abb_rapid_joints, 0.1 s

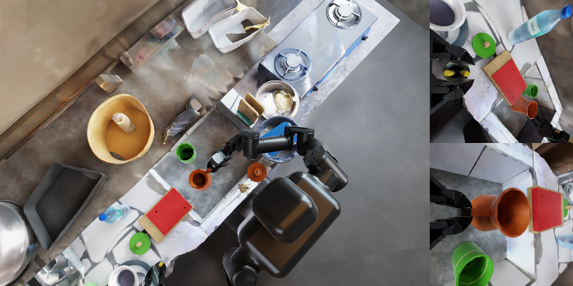R joints -18 -30 48 -113 6 44 54, 337 31 126, 1 67 -74, 100 -4 -2, 16. L joints 70 34 72 -116 27 15 -72, 180 535 301, 50 -41 -77, -64 -77 0, 29. Camera 245 97 1472, 13 -13 -98, -71 -70 0
T_ROB_R: MoveAbsJ [-18.1,-29.6,48.2,-112.8,6.5,44.5,54.0], vmax, fine, tool0;
T_ROB_R: g_MoveTo 16.0;
T_ROB_L: MoveAbsJ [70.2,34.2,72.0,-116.1,27.0,15.3,-71.7], vmax, fine, tool0;
T_ROB_L: g_MoveTo 29.3;

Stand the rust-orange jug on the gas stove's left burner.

T_ROB_R: MoveAbsJ [-21.1,-31.8,44.3,-125.5,5.1,56.5,58.4], vmax, fine, tool0;
T_ROB_R: g_MoveTo 0.0;
T_ROB_L: g_MoveTo 29.7;
